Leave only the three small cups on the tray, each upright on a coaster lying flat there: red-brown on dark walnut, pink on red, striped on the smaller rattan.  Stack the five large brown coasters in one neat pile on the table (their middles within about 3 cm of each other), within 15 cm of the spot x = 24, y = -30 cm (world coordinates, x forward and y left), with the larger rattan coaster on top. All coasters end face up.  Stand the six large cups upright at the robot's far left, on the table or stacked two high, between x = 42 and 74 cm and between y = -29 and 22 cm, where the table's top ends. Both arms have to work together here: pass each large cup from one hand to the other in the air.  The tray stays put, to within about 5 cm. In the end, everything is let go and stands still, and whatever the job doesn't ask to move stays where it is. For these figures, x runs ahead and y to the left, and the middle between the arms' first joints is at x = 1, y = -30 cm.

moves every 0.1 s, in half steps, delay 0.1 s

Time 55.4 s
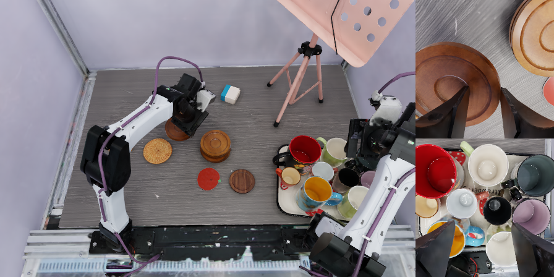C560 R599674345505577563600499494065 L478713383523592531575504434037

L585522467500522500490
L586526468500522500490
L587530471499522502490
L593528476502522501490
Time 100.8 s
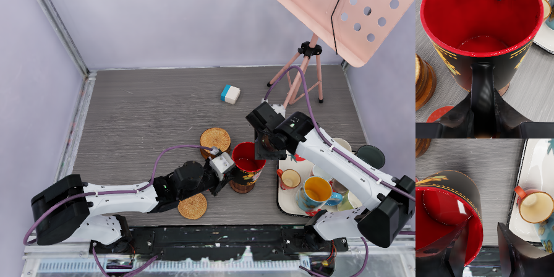C560 R538694350500590543600501499034 L513706341582531549551499414014

R576426473503538495500 L503490502
R626436455507558493500 L502492504
R662438449514572498500 L495480507
R676428449523574502500 L489466509
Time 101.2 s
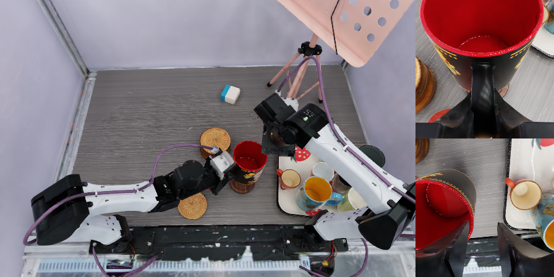C560 R545684348505589544599503484034 L514704341582530549551499414014

R658446465522566503500 L463456520496494509490
R633470482516556502500 L439448530492490519490
R611498503507548500500 L416442566495480514490
R597514515503542500500 L403446595497472508490
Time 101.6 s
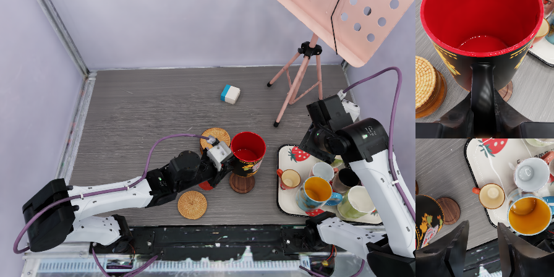C560 R568674344517583553586514451034 L511694345581529551554498416014

R594530530502540501500 L391476619500466507490
R592538543503542502500 L389500627500464507490
R606562554499550502500 L392514624499464509490
R615580563494556501500 L398518622497466508490
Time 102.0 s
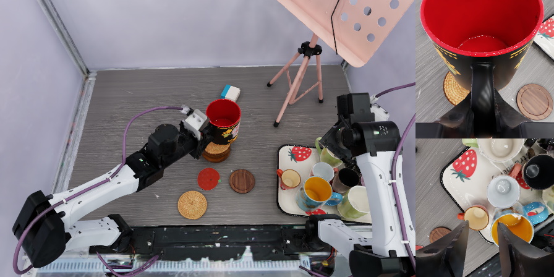C560 R586679348532584544566514426034 L492685369566525571574497433014

R613592556486554502500 L402518624497466508490
R606594548483552503500 L401518626497466508490
R580578533483540503500 L394516624498466506490
R560558516487532501500 L390510620499466504490
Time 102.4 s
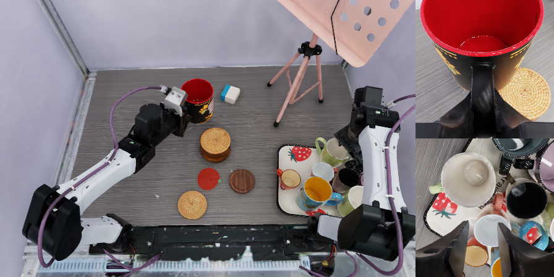C560 R601694355538589525546505411034 L476687387550528582586497448014

R535530503493518500500 L384506614500466503490
R519514491494510498500 L379504608500468503490
R511504488495506497500 L371506597499468504490
R508502489497504498500 L367508590499470504490
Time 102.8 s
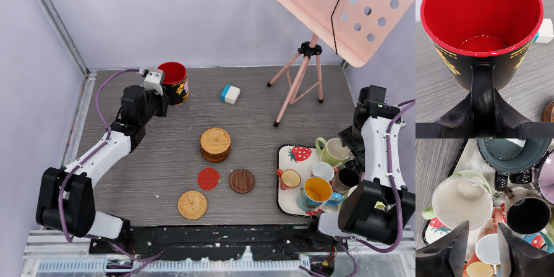C560 R605699357538591518539502408034 L456687405531529590595497468014

R508502489497504498500 L362510583499468504490
R508502489497504498500 L358514578497468505490
R508502489497504498500 L357514577497468505490
R508502489497504498500 L354516577495466504490
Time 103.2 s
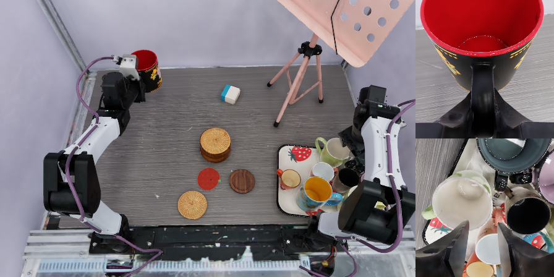C560 R605699357538591518538502408034 L433687419513529595599497488014

R507502487497504498500 L352514576495466504490
R505502489 L351516575495464504490
R503502490 L355520576498464503490
R501502491 L357528577500464503490
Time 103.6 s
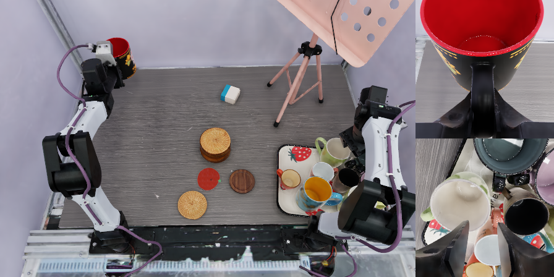C560 R606699356539591517537502407034 L410686433496527596600498505014

R500500493 L384556567502470501490
R501500496 L409578558502476501490
L447596533496486499490
L473600517490492497490
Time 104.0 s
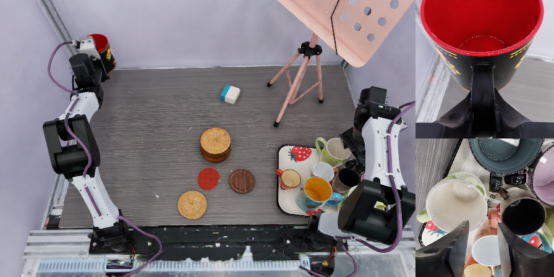C560 R606699356539591516537500407034 L392693443481526595598499520014

L491562506492496497490
L496526502
hold
hold
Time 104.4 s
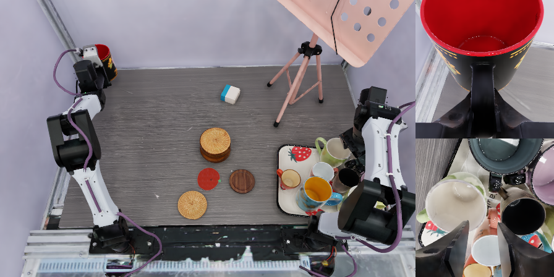C560 R606699356539591516537500407034 L390704445480531593598499521014

hold
L500504497
L498506496
L498508496
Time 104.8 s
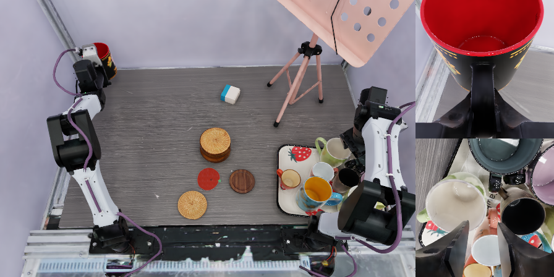C560 R606699355539590516537501407034 L390703445480529594598499522014

L499508494
L501508496
L501508496
L502508497
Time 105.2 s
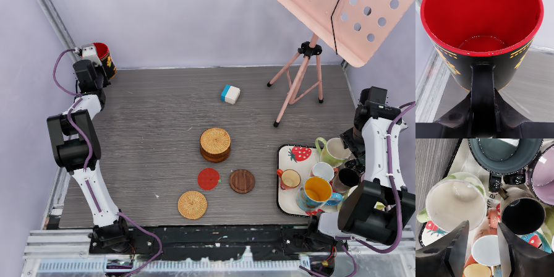C560 R606699355539590516537501407034 L389702445479529593597499523014

L502508497
R507514515505498496500 L502530497494500498490
R513530527512498494500 L501552498491500499490
R514544525511498495500 L501578498487500498490
R514544522511500495500 L502602501483500496490
R512538521510500497500 L503606500483500496490
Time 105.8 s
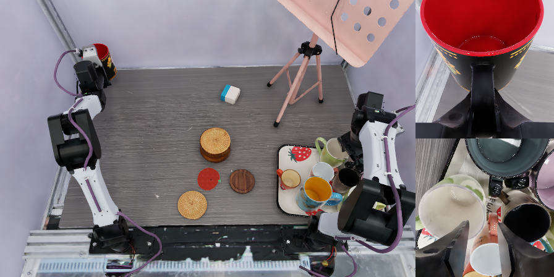C560 R607705355540590516536501407034 L389705445479530593597499523014

R508536520508498496500 L502594497487500498490
R505536511504498498500 L502574494490500497490
R499538502498498499500 L503554495493500500490
R499526502 L503532500
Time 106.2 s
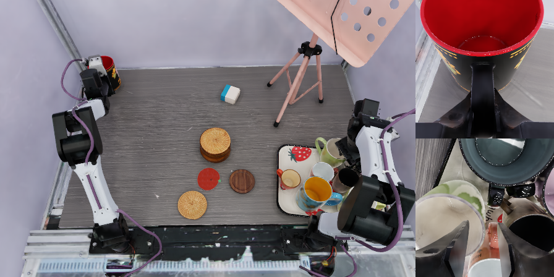C560 R607712355540590516536501407034 L389719445479537590597499523014

R501514506 L503522500
R503504510 L504520498
R503504510 L504522498
R501504508 L505524496
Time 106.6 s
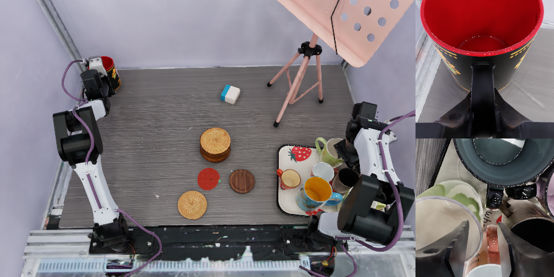C560 R607714355540590516536501407034 L389719445479536591597499523014

R501504506 L503524495
R500504503 L503524495
L503520495
L505516496
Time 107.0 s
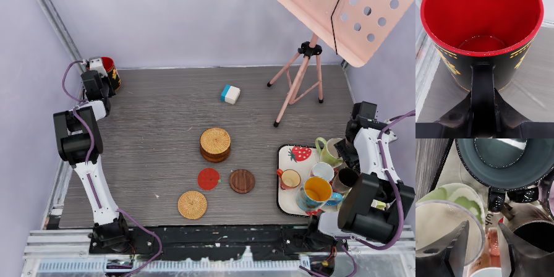C560 R607714355540590516535501407034 L389720445479536591597499523014

L503516495
L503514495
L503514495
L503514495
L503514495
L503514495
L503514495
L503514495
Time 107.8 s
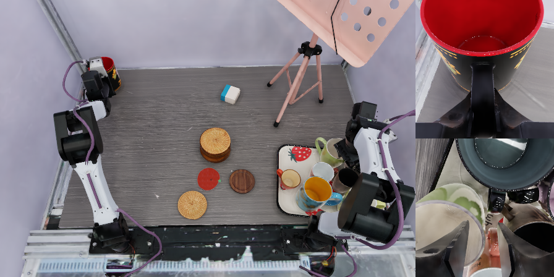C560 R607714355540590516536500407034 L389720445478536591597499524014

L503514495
L503514495
L503512495
L503512495
L503512495
L503512495
L503512495
L503512495
L501512496
L501512496
R500500500499500502466 L501512496497500498529
R500498500499500502466 L501512496497500498529
R500500500500500500478 L500508497498500499527
R497498500502500501495 L497502500
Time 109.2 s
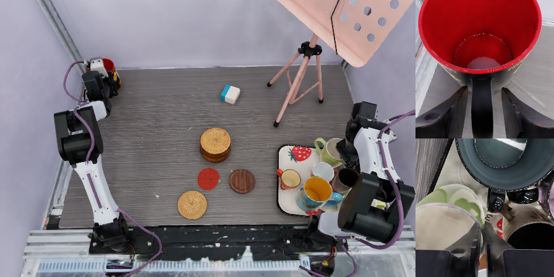C560 R607714355540590516536500407006 L389721445478536591597499523041

R497498500502500501494 L499478487504500501500
R499498502502500501494 L503458472509500501500
R498482503 L508454454509502501500
R495464507 L510430451515502503500
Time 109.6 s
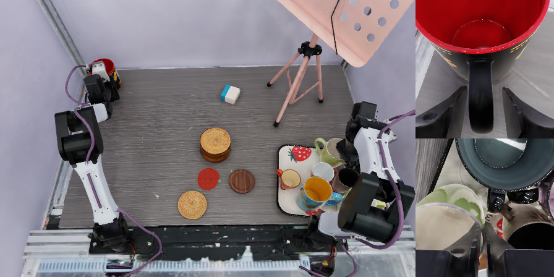C560 R607714355540590516536500407006 L390727441479541589597499523042

R493446507 L521398453524508505500
R495430511502502501494 L532388452527512504500
R494420515504502501494 L570396437524528505500
R491422509502502501494 L605404422520540502500
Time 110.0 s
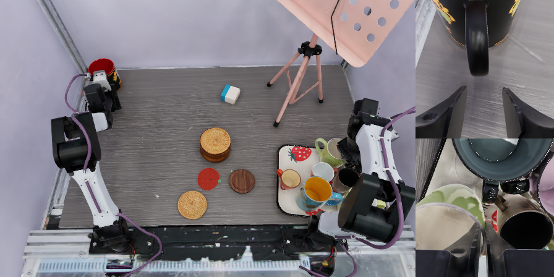C560 R607710354539591512537497407006 L395725429482542589598499520042

R488422496496502502494 L628414407514548500500
R486420485493500503494 L637420401513548499500
R492414497500500500494 L632426398511546498500
R500408510507502497494 L628440390506544499500
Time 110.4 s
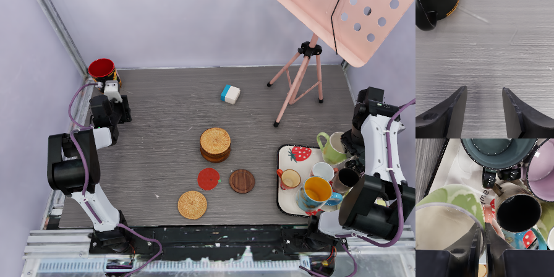C560 R605700353538592510537495407006 L414718413502541591600497499042

R504430522512502497494 L625450383501544498500
R507452532516502494494 L623454379498542499500
R504474522513502495494 L620454380498542499500
R503478520512502497494 L618458380497540498500
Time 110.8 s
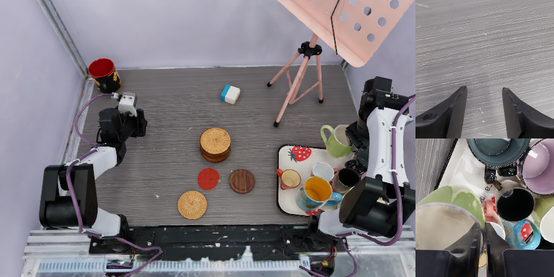C560 R606692355538592511537496407006 L434712395522541589597496477042

R503478520512502497494 L615460380498538499500
R503480520512502497494 L612464381498536499500
R504480518512502497494 L610462387500534500500
R504478518512502497494 L603460394501530498500
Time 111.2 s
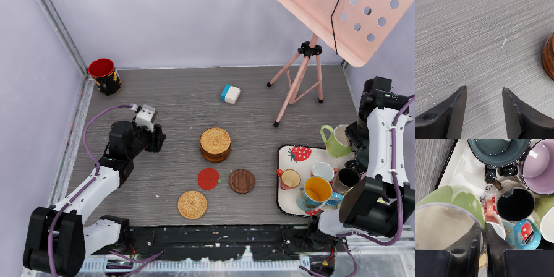C560 R606692355538592511537496407006 L455704377544538582589497454042

R504480518512502497494 L596458404501524498500
R503480517511502495494 L589460409502522497500
R502486514510500497494 L586458417503520495500
R501490508 L583448424505518493500
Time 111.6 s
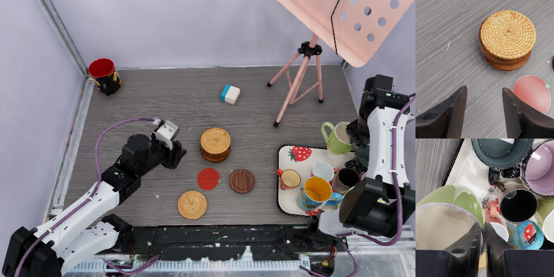C560 R606690356539591514536499407006 L474698360561536571576499435042

R503494502 L588438428506518492500
R503496500 L593424429508520489500
R501496498 L594416434509520484500
R501496498 L589422438506520485500
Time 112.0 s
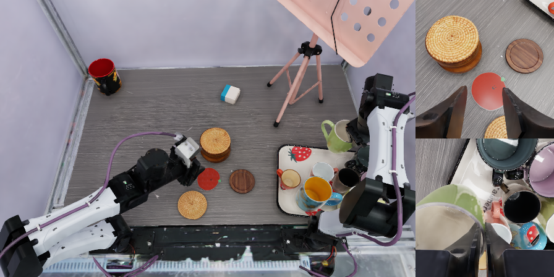C560 R606690357540590516536500407006 L490695344574535558562500421042

L571436455504516488500
L559440466504512488500
L535444488502504487500
L519448501502498487500
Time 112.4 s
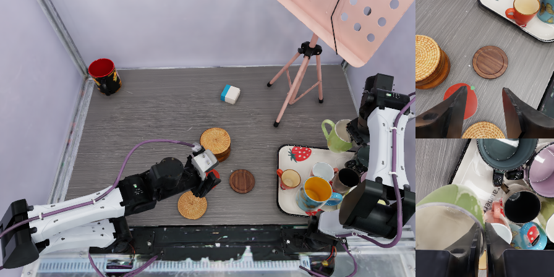C560 R606689357540590517536501407006 L501691334581535547550501413042

L509450511502494487500
L506452512502492487500
L506454512502492487500
L505454513502492487500
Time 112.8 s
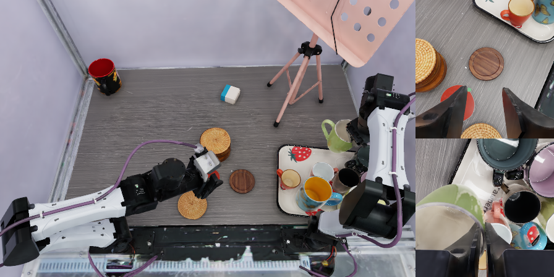C560 R606689357540590517536501407006 L502691333582534546549501413042

L505460511501494488500
L503472507501496491500
L499486504
L498494503
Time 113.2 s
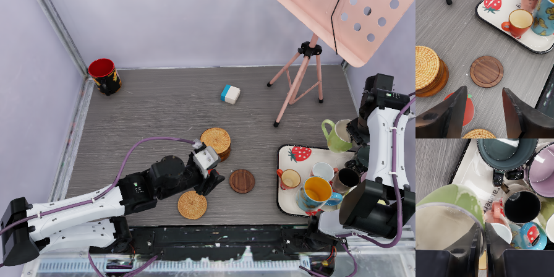C560 R606689357540590517536501407006 L503686334582531548551499414042

L499494502
L499494502
L500496500
hold
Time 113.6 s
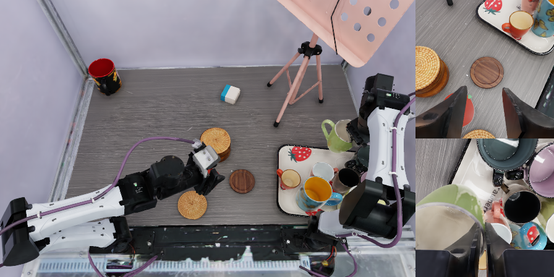C560 R606689357540590517537501407006 L503685335582530549551499414042

hold
hold
L500504500
L498506499
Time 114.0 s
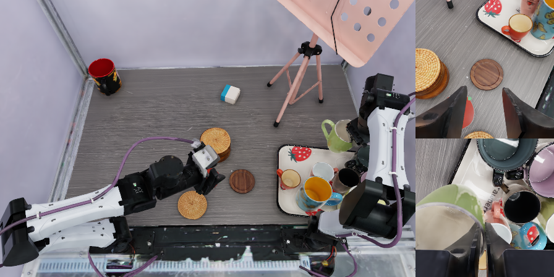C560 R606689357540590517537501407006 L503685335582529549551499414042

L498504499
L498504499
R477496484496486502494 L500504500
R453488469493470503494 L498504499
R420474450494454501494 L498504499
R394466434496442502494 L498504499
R384468429498440503494 L500504500
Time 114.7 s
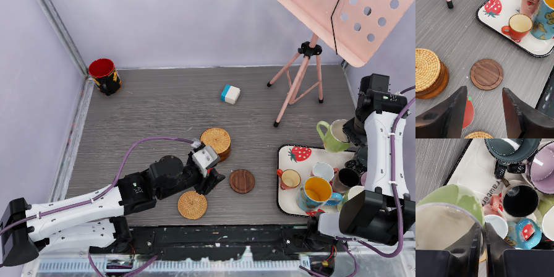C560 R600685355539589524549502413006 L503685335582529549551499414042

R384476429496440502494 L500504500
R388490447495444504494 L498504499
R395500464495448504494 L500504500
R401506481496452502494 L500504500
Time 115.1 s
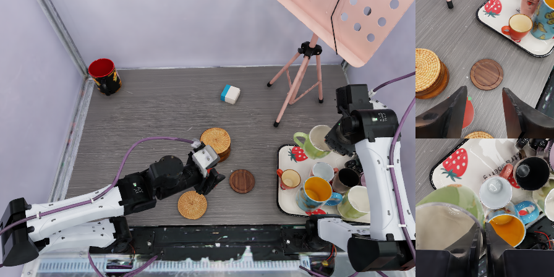C560 R582677347530586541575505434006 L503685335582529549551499414042

R401506494499452502494 L499504502
R390512505500448503494 L498504499
R381514516502442501494 L498504499
R363530530500434500494 L498504499
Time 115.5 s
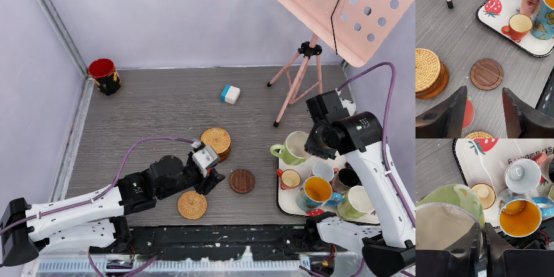C560 R566677345515586548592506461006 L503685335582529549551499414042

R347544543498426499494 L498504499
R357556543494432498494 L498504499
R370560537490438497494 L498504499
R406558521486456495494 L500504500
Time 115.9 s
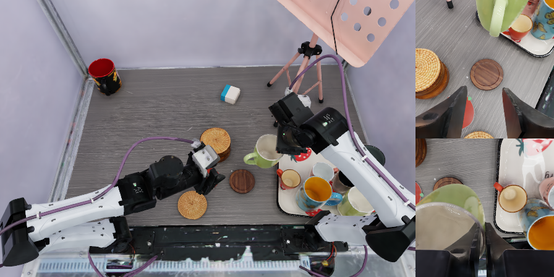C560 R546681349500587550600503495006 L503685335582529549551499414042

R433554508485470494494 L498504499
R458536500488484499494 L498504499
R475524497492490501494
R483516496493494503494
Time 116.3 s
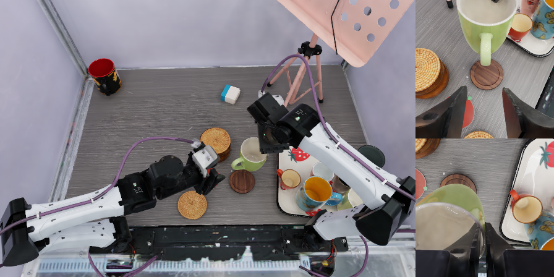C560 R538687352497589545600499508006 L503685335582529549551499414042

R485516494493496503494
R485516494493496503494
R485516494493496503494
R486514495493496503494
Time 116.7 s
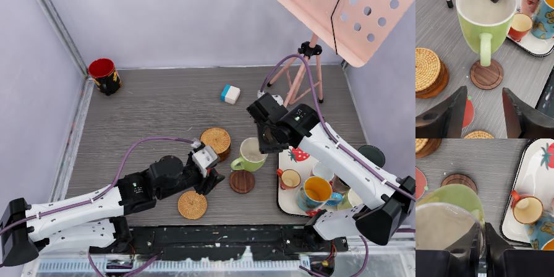C560 R538687352497589545600499509006 L503685335582529549551499414042

R491514496494498501494
R496510495
R501508496
R502504497
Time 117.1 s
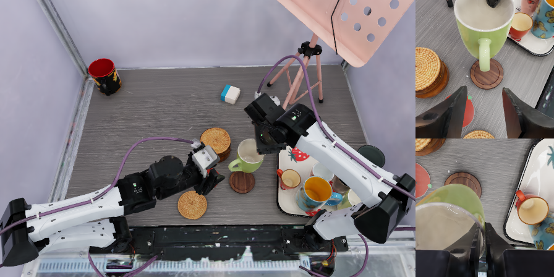C560 R536688352495590543599500511006 L503685335582529549551499414042

hold
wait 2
L516492512504496491500
L532482520510492480500
L548502529509490477500
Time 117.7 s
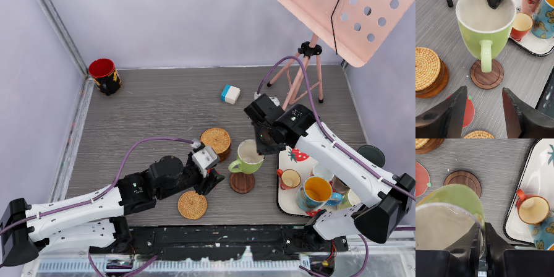C560 R536689351495590543599500511006 L504685335582528549552499414042

L557520533508490479500
L557544531504490488500
L556554525500492493500
L549544520501496496500
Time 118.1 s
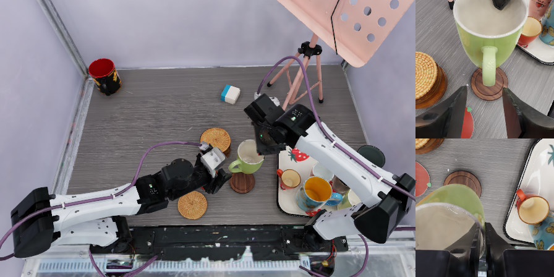C560 R536689351495590543599500511006 L509694339581527553555499416042

L544534514498498499500
L535518513498498499500
L531508512498498499500
L526492511499498494500
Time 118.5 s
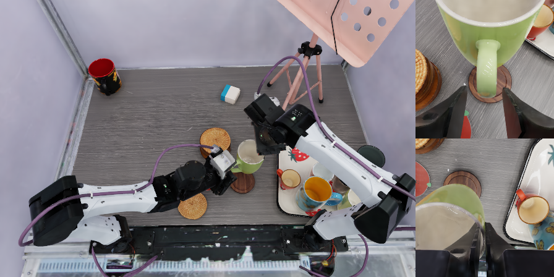C560 R536689351495590543599500511006 L513704341579532553555501417042

L525478510501498491500
L526466509502498487500
L527462507502500487500
L524464507502500487500
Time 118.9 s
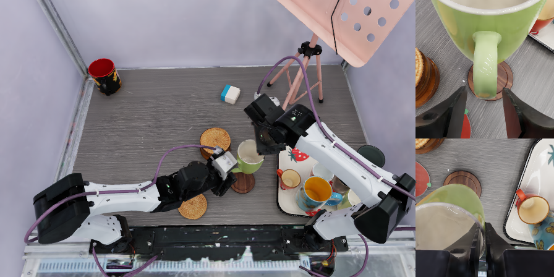C560 R536689351495590543599500511006 L513706341578534552555501417042

L524466507504498488500
L521470505503500490500
L515480503500500493500
L506492502
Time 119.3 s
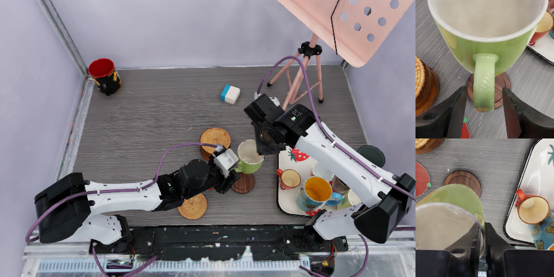C560 R536689351495590543599500511006 L516702342579530553555500417042

hold
L498504499
L498504499
L498504499
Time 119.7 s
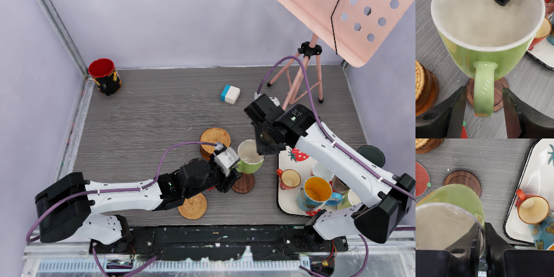C560 R536689351495590543599500511006 L517701343580529553556499417042

L498504499
hold
L498504499
hold
L498504499
hold
L498502499500500500460
L498502499500500500460
L498504499500500500471
